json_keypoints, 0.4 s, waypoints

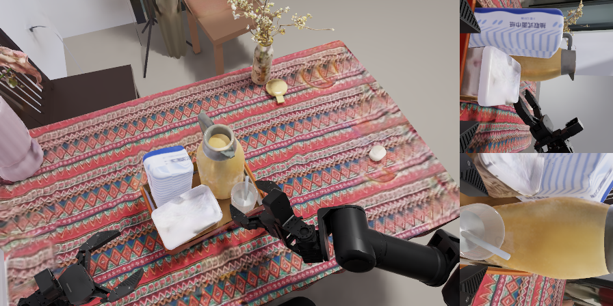R 467 -106 92, 76 30 -57, 37 -93 0, 93. L 426 198 138, 29 -94 -18, -95 -30 1, 107. Camera 222 31 925, 41 -16 -90, -37 -93 0
{"right": {"points": [375.2, -142.2, 160.8, 446.2, -53.6, 92.3, 487.7, -158.3, 92.5]}, "left": {"points": [391.5, 311.0, 159.2, 365.6, 179.3, 138.5, 487.3, 217.1, 137.6]}}

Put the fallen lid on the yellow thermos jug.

{"right": {"points": [340.9, -163.5, 188.9, 412.7, -75.3, 120.4, 453.3, -181.4, 120.6]}, "left": {"points": [391.5, 310.9, 159.2, 365.4, 179.1, 138.4, 487.5, 217.0, 137.6]}}
